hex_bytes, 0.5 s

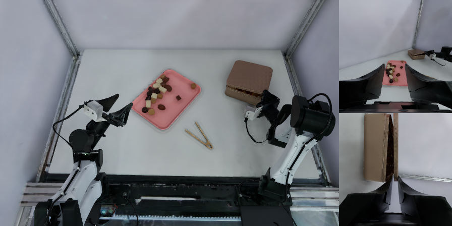R 411 858 601, -35 13 93, -3 -99 13, 12. L -175 679 452, 55 -33 77, 81 -1 -58, 60. Camera 946, -1 86 51, 100 1 0

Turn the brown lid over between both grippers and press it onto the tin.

7FC7F674B800800800FFF80080080080080080053C
